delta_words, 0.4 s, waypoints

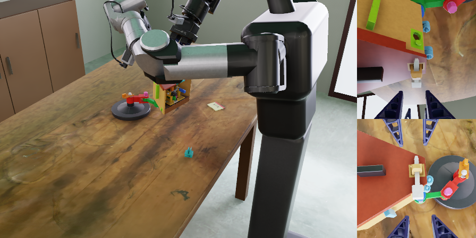R -27 535 1371, -50 75 -44, -74 -10 67, 25. L -85 530 1300, 26 87 42, -74 -9 66, 25. Camera 788, 0 51 86, 100 0 0

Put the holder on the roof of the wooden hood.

R right 2 up 4 away 1 tipaway 0 open 1 L right 13 down 8 near 55 tipnear 2 cw 8 tipleft 3 open 1
